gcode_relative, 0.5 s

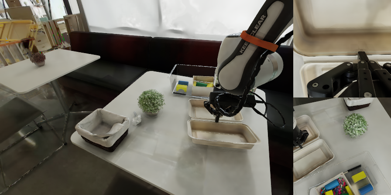R 392 -94 46, 1 0 -100, 90 44 1, 0. Camera 270 464 523, 56 -61 -56, -77 -64 -8

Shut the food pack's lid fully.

G91 G1 X3.2 Y-5.8 Z-8.6 A0.2 B0.1 C-0.2 S0.2
